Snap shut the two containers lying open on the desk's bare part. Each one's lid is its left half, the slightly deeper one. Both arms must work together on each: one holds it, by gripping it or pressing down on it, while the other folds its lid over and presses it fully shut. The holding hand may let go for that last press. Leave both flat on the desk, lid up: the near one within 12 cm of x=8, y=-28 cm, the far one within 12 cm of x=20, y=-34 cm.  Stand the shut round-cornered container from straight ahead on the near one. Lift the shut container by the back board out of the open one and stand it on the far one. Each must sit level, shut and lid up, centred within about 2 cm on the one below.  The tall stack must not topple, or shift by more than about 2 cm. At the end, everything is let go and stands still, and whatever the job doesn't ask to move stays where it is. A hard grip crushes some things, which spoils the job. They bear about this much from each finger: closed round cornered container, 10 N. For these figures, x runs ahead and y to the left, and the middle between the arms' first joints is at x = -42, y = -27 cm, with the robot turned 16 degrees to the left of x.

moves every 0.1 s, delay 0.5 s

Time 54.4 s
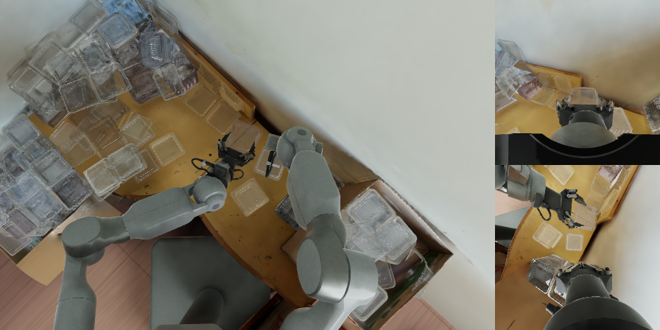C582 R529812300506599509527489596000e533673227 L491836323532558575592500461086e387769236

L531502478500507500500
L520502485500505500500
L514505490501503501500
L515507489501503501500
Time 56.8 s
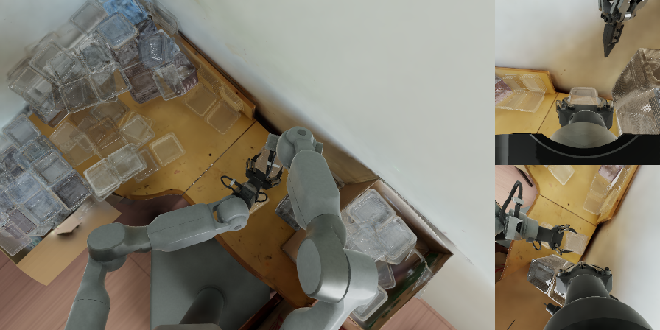C582 R529812300506599509527489596000e533673227 L516843305544558568583502444086e399776232

L500500500500501500514
hold
hold
L498500501
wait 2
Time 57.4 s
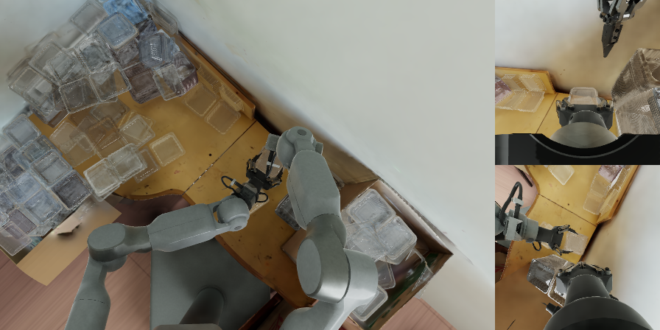C582 R529812300506599509527489596000e533673227 L517843304545558568583502444087e399776232

L499481500
L498464499
L495454492
L490456484
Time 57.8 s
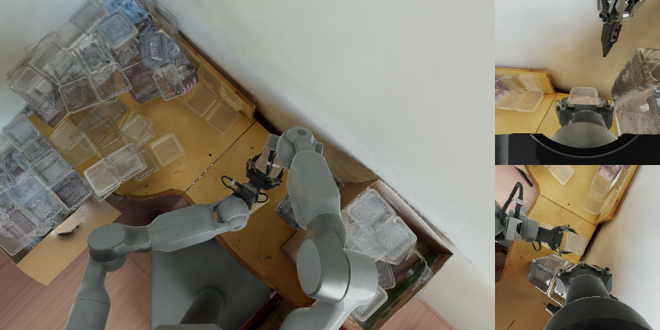C582 R529812300506599509527489596000e533673227 L517843304545558568583502444089e398776232

L494474488
L502489495
L501500498
hold
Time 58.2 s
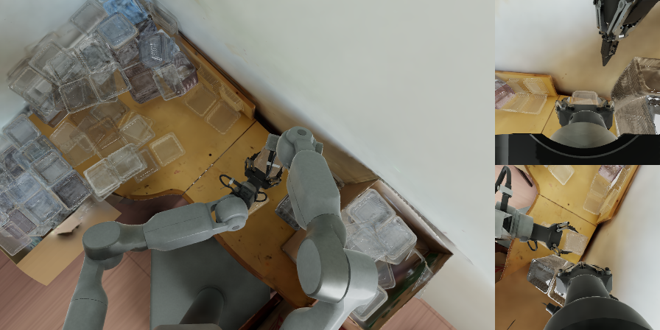C582 R529812300506599509527489596000e533673227 L514832304544558568583503444089e396774233

hold
hold
hold
hold
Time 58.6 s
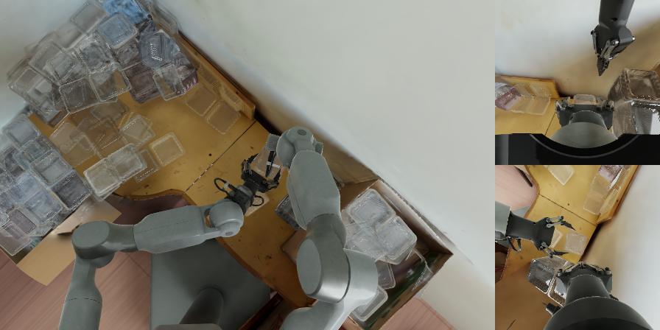C582 R529812300506599509527489596000e533673227 L513825301545558568582502443089e391772234

hold
hold
hold
hold
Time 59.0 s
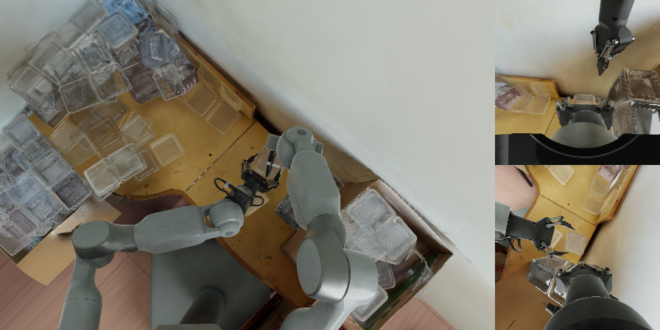C582 R529812300506599509527489596000e533673227 L513826301545558568582502443089e391772234

hold
hold
hold
hold
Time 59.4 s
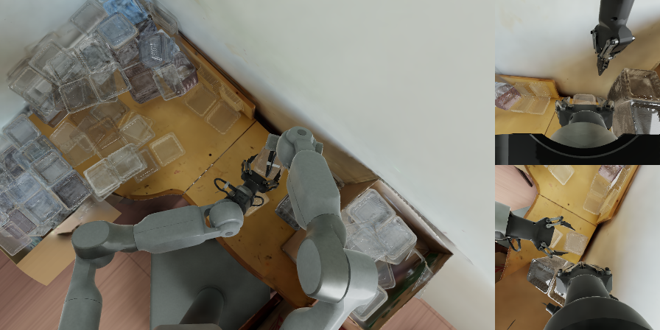C582 R529812300506599509527489596000e533673227 L513826301545558568582502443089e391772234

done
